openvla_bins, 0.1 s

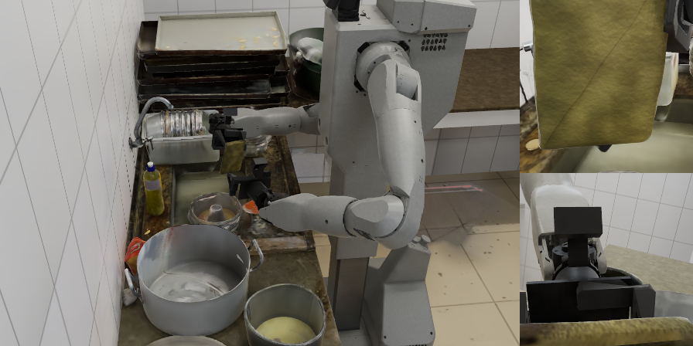R -80 -84 1912, 33 41 -85, -93 2 -36, 64. L -56 4 1888, -46 -50 74, 87 -11 47, 89. Camera 1315, 0 -83 -56

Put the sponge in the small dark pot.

128 128 128 128 128 128 165 128 128 128 128 128 128 255
